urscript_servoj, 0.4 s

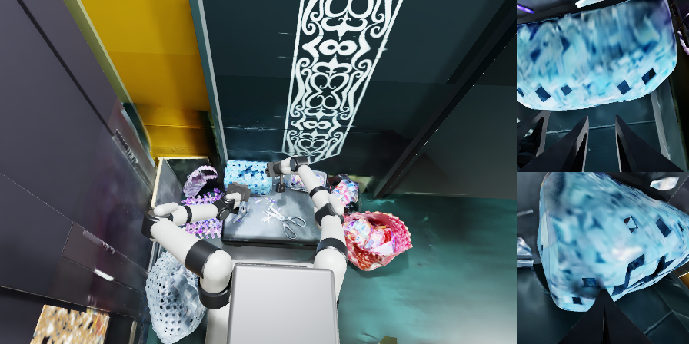R joints -47 6 -38 -53 -119 -53 9, 577 28 114, 26 58 -77, -41 79 45, 0. L joints -66 50 -97 -104 -99 11 -42, 492 141 130, 83 -4 -56, 14 98 13, 26. Camera -149 21 1340, 51 3 -86, 6 -100 0
servoj([-0.8265, 0.1102, -0.6702, -0.9275, -2.0702, -0.9217, 0.1606]) # right
rq_move(255) # right
servoj([-1.1482, 0.8657, -1.7007, -1.8159, -1.7242, 0.1840, -0.7299]) # left
rq_move(182) # left

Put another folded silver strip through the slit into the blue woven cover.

servoj([-0.8263, 0.1114, -0.6729, -0.9289, -2.0657, -0.9266, 0.1497]) # right
servoj([-1.3385, 0.8987, -1.7240, -1.8253, -1.5801, -0.3297, -0.4489]) # left
